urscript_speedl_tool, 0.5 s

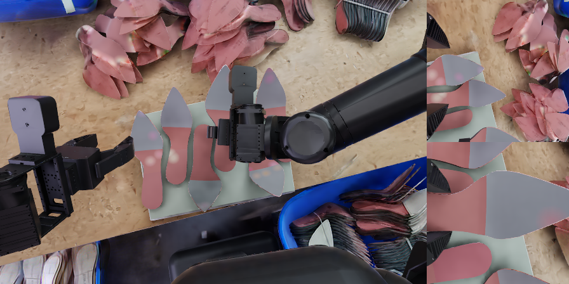R 30 648 223, -15 93 32, 99 15 3, 50. L -200 519 160, 18 77 61, 98 -15 -11, 71. Camera 760, 0 96 29, 100 0 0

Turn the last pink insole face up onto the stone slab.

speedl(in_tool([-0.004, 0.013, 0.017, -0.20, 0.02, -0.05]), a=5) # right
rq_move(180) # right
speedl(in_tool([0.004, -0.012, -0.001, 0.18, 0.05, 0.09]), a=5) # left
rq_move(63) # left
